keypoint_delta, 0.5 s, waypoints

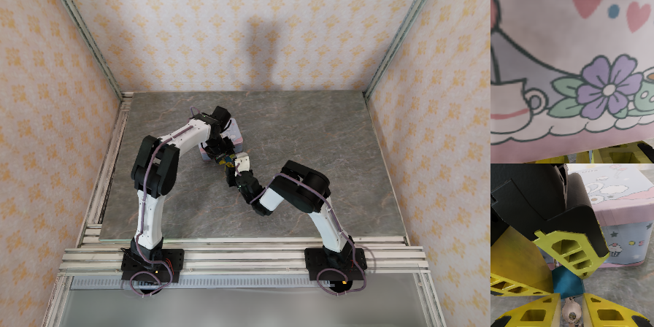R -46 921 512, -43 28 86, 90 19 39, 13. L -64 915 537, 28 96 4, 87 -27 42, 23. Camera 963, 1 87 49, 100 -1 0

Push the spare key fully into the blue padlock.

R475507485554499528548474517 L502500498485504485525492505
